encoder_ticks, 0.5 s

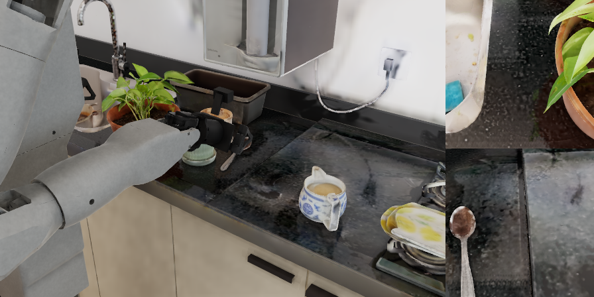R joints 32 -3 -3 125 -5 -27 0, 438 -254 151, 92 -2 -40, -3 -100 -2, 89. L joints -39 4 3 -137 7 47 -1, 360 234 166, 78 -2 -63, -1 -100 2, 89. Camera -400 -844 660, 71 53 -47, 60 -80 0
2407,2017,2011,3469,1990,1743,2047,89,1604,2088,2083,485,2125,2586,2036,89

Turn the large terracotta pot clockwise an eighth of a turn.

2407,2017,2011,3469,1990,1743,2047,89,1596,2128,2026,489,2092,2560,2050,48
